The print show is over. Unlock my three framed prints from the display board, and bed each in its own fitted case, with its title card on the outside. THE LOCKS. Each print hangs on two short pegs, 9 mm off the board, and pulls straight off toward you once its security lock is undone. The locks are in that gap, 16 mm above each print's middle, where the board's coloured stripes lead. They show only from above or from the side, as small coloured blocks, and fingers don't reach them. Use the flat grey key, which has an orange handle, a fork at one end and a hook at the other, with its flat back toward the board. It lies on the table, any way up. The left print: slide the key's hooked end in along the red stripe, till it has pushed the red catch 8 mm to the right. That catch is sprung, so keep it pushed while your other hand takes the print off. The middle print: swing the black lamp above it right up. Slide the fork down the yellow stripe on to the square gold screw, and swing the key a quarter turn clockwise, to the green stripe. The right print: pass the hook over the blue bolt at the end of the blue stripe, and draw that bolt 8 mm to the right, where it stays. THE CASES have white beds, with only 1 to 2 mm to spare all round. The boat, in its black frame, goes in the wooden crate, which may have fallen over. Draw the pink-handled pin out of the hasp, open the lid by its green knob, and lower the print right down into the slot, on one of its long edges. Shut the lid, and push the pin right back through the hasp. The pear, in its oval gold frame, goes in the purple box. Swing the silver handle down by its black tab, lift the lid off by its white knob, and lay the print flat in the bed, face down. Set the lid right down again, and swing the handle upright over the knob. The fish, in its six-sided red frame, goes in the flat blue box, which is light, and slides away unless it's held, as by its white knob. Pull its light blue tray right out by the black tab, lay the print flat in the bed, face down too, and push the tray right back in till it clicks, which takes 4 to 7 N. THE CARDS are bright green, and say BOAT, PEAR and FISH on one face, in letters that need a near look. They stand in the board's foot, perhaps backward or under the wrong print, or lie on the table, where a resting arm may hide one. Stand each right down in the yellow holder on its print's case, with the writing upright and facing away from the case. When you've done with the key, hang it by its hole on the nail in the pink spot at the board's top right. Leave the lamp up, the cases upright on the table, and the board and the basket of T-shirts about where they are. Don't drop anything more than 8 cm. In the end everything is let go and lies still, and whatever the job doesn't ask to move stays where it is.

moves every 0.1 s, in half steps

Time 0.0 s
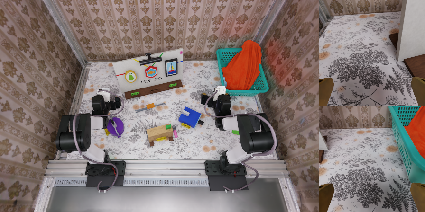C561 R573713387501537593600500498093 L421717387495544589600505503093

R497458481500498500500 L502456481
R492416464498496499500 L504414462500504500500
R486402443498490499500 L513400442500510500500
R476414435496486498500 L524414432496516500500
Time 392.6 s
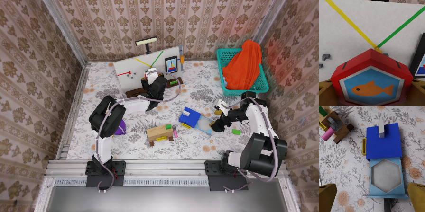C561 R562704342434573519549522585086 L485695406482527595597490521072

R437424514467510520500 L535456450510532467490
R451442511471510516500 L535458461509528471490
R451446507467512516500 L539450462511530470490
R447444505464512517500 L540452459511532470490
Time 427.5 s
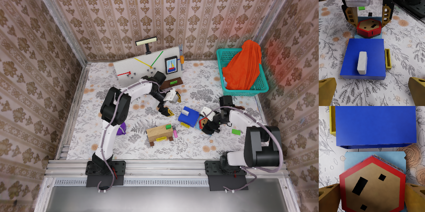C561 R560730346461590519550504587072 L520714364576553463456500410086

R502492495490500502490
R501492498493500501490
R501490498493500501490
R500490500493500501490
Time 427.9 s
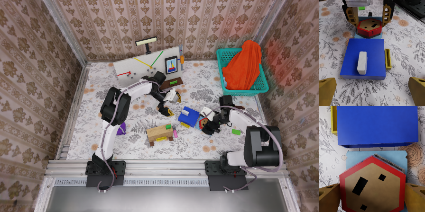C561 R560729345461590518550505587072 L520714364576553463456500410086

R501494498493500501490
R500498496
R499500493
hold
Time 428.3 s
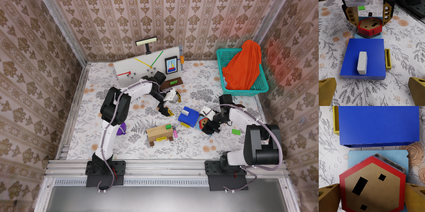C561 R560729345461591515550508586072 L520714364576553463456500410086

hold
R498498504
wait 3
R498500504
R498502504
R498506505
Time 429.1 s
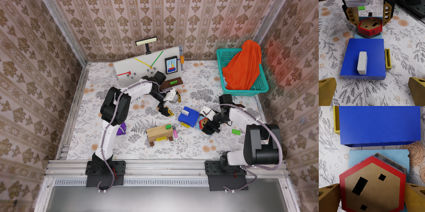C561 R560729345461591514550508586072 L520714364576553463456500410086

R499506508
R498508510
R498512510
R500514511
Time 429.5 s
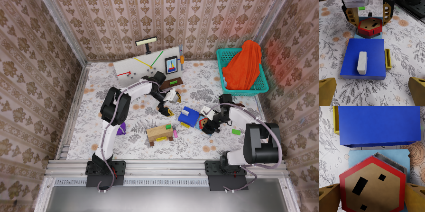C561 R560729345460591513550509586072 L520714364576553463456500410086

R499516513506498501490
R500516511511498500490
R500518511515498500490
R498520510520498500490
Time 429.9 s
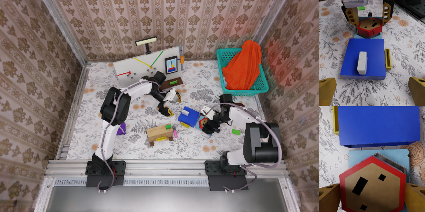C561 R560729345460590514550510586072 L520714364576553463456500410086

R499522508522498499490
R498524510521498498490
R500524511516498498490
R500524511512498499490
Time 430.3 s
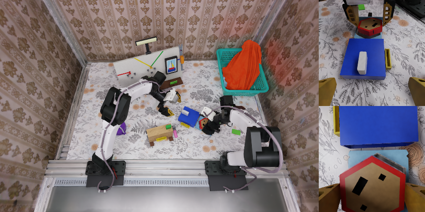C561 R560729345459590518550506586072 L520714364576553463456500410086

R501524512512498499490
R500524509512498499490
R500524509511498496490
R500522509511498496490
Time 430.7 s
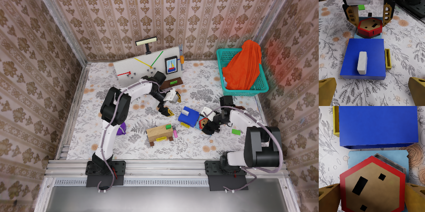C561 R560729345459589518550505586072 L520714364576553463456500410086

R500522509511498496490
R503522508511500496490
R505522509511500496490
R505522509509500495490
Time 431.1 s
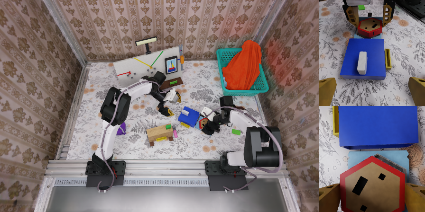C561 R560729345459589519550505586072 L520714364576553463456500410086

R505520509509500495490
R503520508509500495490
R506518507508500497490
R506518507509500495490
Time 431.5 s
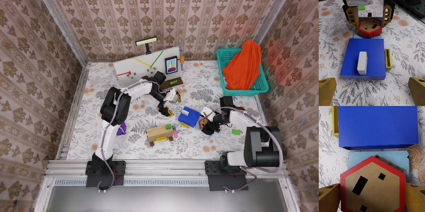C561 R560730345458589519550505586072 L520714364576553463456500410086

R506518507507500494490
R504518506507500494490
R506516507507500494490
R506516507507500494490
R506516507507500494490
R506516507507500494490
R506516507507500494490
R506516507507500494490
R506516507507500494490
R506506507507500494490
R506496507507500494490
R506486507507500494490
R506476507507500494490
R507480505502500495490
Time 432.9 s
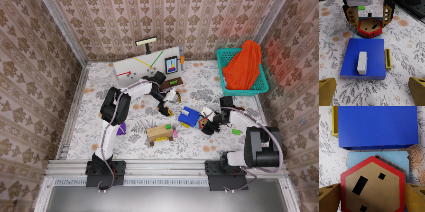C561 R560730345458589520550504586072 L520714364576553463456500410086

R507484503495500496490
R506490501491500496490
R506500496486500496490
R504504491486498496490
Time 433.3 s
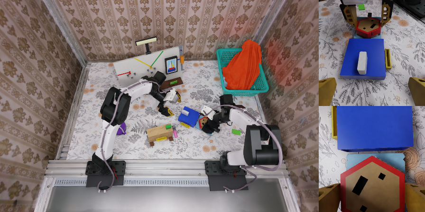C561 R560729346458589517550507586072 L520714364576553463456500410086

R504500491491498496490
R504494495
R505492498
R504492500
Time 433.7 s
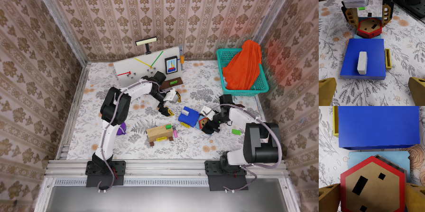C561 R560729346458590515549509587072 L520714364576553463456500410086

R504492500
R504494500
R503498497
R503500497
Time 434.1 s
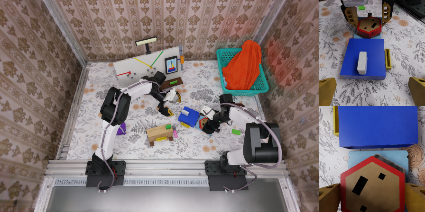C561 R560729345459590514549509587072 L520714364576553463456500410086

hold
hold
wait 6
R498496504501500498490
R499496506
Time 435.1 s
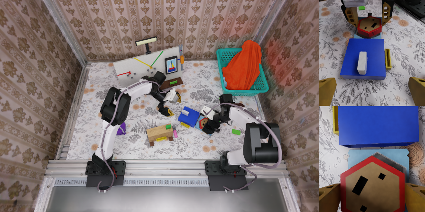C561 R560729346460591514549508587072 L520714364576553463456500410086

R501500507499502497490
R502504505495502496490
R500510504495502496490
R500514504495502498490
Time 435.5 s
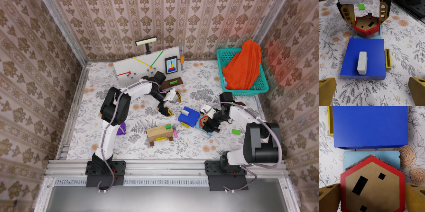C561 R561728347461591516550506587072 L520714364576553463456500410086

R497520501
R498520504496502500490
R498518505503502499490
R498518505509502500490
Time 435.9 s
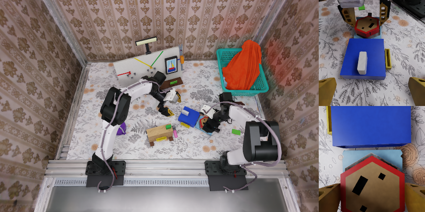C561 R561729347462591515550507587072 L520714364576553463456500410086

R497518501511502500490
R497520497513502499490
R496516498511502500490
R496512500509502500490
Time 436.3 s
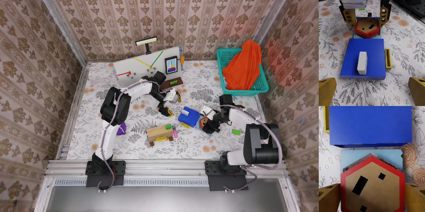C561 R561730347462591519549502587072 L520714364576553463456500410086

R497512503
R496512498
R497512497
R497512497
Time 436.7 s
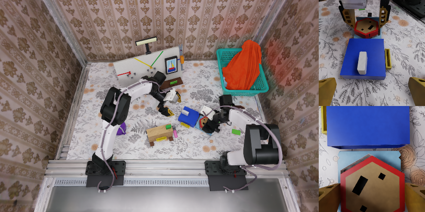C561 R561730348462590521549500587072 L520714364576553463456500410086

R497510497
R497510497
R498510495
R498508495
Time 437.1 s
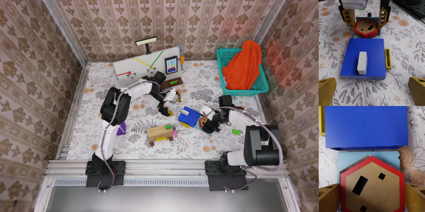C561 R561730348462590523550499586072 L520714364576553463456500410086

R499508493
R499508493
R500508491
R500498491
R500488491
R500478491
R499468493
R501472494491498500490
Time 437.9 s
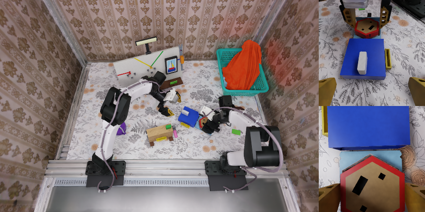C561 R561730347462590522550500586072 L520714364576553463456500410086

R500476496488500501490
R500484496484500502490
R500494491479500502490
R500496491482500501490
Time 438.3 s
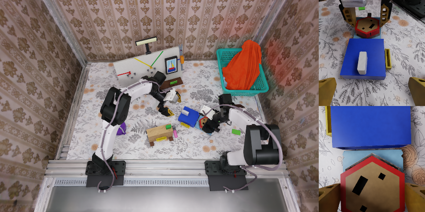C561 R561729347463591517550504586072 L520714364576553463456500410086

R499492493488500501490
R499486497493500501490
R500486500
R500484500
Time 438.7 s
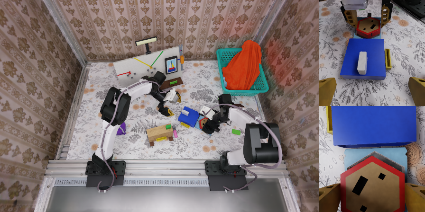C561 R561730346463591515550506586072 L520714364576553463456500410086

R499484502
R500488500
R499494497
R499500493
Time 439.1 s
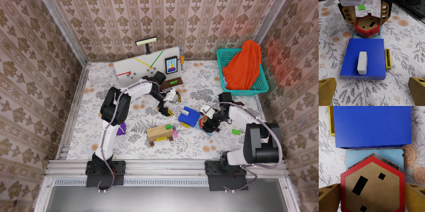C561 R561728346463592514550507586072 L520714364576553463456500410086

R500500496
hold
hold
R498498504
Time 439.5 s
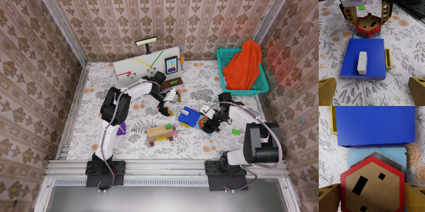C561 R561728346463592513550508586072 L520714364576553463456500410086

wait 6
R498502504
R498502504
R498504504
R498504505502498501490
R498506505
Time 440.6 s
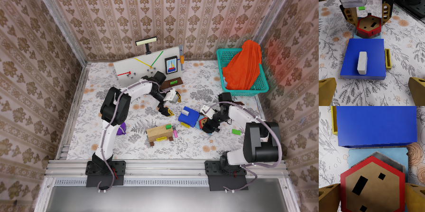C561 R560728346462592512550510586072 L520714364576553463456500410086

R499510506
R500508511
R500508515
R499506517507498499490
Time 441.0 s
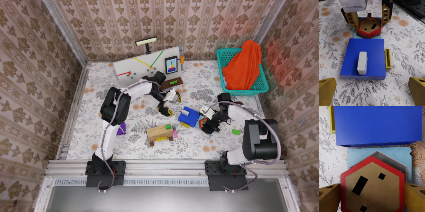C561 R560730345462592510550511586072 L520714364576553463456500410086

R499506517509498500490
R500504515513498499490
R500506511516498498490
R500508504518498499490
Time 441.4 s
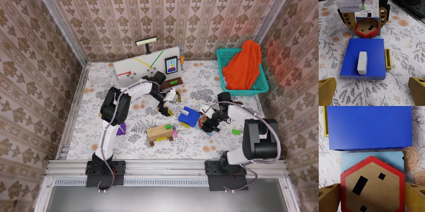C561 R560730348462591514550508586072 L520714364576553463456500410086

R502512496518498499490
R501506498516498498490
R500502500512498499490
R500502500510498498490
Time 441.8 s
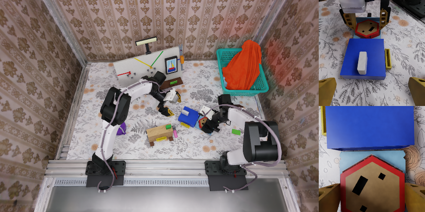C561 R560731348462591518550504586072 L520714364576553463456500410086

R501502498507498499490
R501502498507498499490
hold
hold
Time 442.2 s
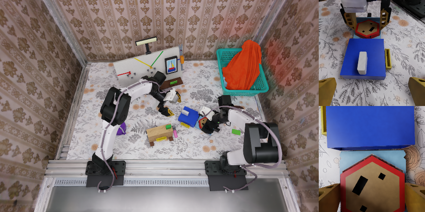C561 R560731347462590520550502587072 L520714364576553463456500410086

hold
hold
hold
hold
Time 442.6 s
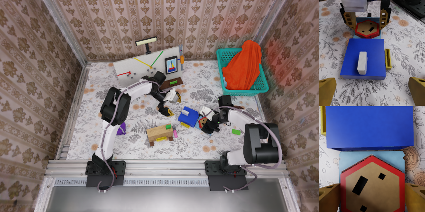C561 R560731348462590521550501587072 L520714364576553463456500410086

R501500498499500497514 L523494512506504511462
R501498498498500499512 L544488524510510522462
R501498498498502499509 L552510516508508521479
R503498499 L535558485497506523500
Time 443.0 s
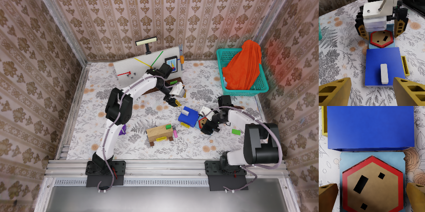C561 R560731348462590521549501587083 L529706370576557467453511412049

R503468499 L500588465482502525500
R503438499 L490582478481498522500
R504414502 L487564490486496518500
R528430486502502501500 L489550491487496514500
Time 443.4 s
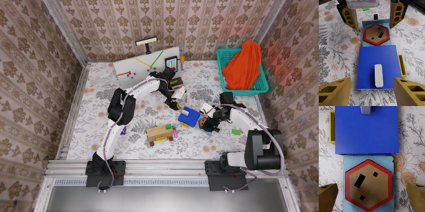C561 R560722350461589525549497587083 L530711367572560465452507412049

R555460461497502503500 L489546491488498512500
R575486439493500506500 L491542491488498512500
R553498445491496509500 L492538492489498510500
R539502441492490512500 L492530492491498509500
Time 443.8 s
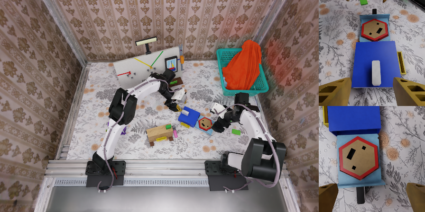C561 R572718346464588529553494584083 L529716367570561464453502412049

R530500441494488515500 L494514493493500506500
R534498443495490515500 L495502496
R527496449496492514500
R513496456496490514500 L502496501
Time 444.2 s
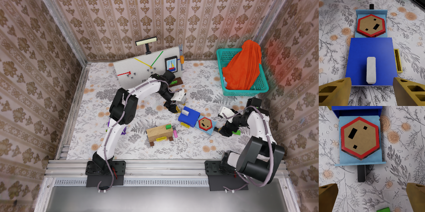C561 R581718341462588530553494585083 L528718365569562462453498412049

R501496463496490514500 L503494503
R490502474496492514500 L505492504
R482508481494494513500 L505492504
R478514486492496512500 L503492503
